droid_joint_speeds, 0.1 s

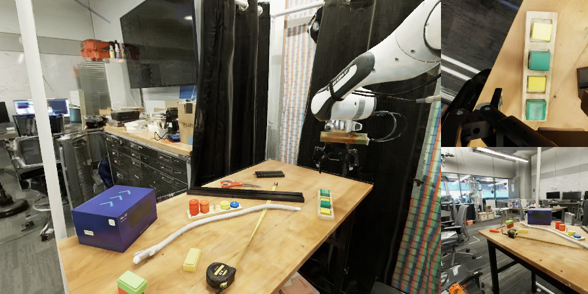R joints -11 4 -32 -119 4 122 22, 408 -370 141, -2 4 -100, 92 40 0, 82. Camera 125 469 470, 71 -66 -25, -68 -73 -3

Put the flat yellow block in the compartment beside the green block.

done
